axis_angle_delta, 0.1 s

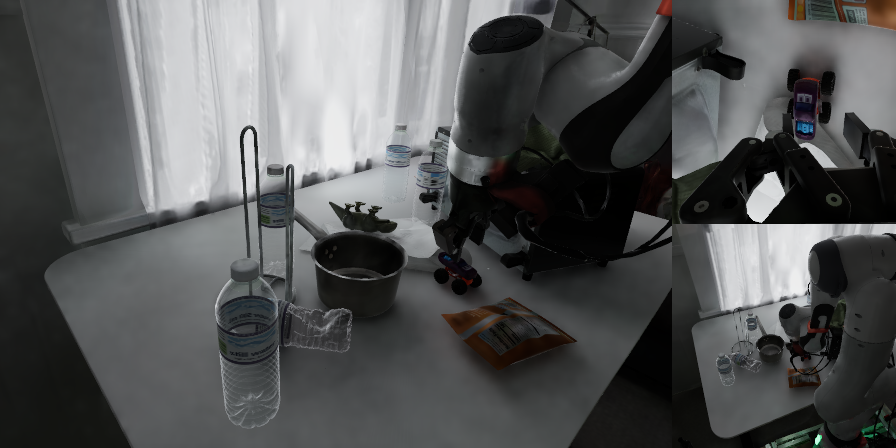R 440 -57 94, 19 -35 -92, 9 94 -34, 48. Camera 120 491 412, 69 -58 -43, -63 -77 4

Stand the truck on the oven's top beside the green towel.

position: 0.6 -0.3 0.0; rotation: -0.20 0.97 -0.13 0.2
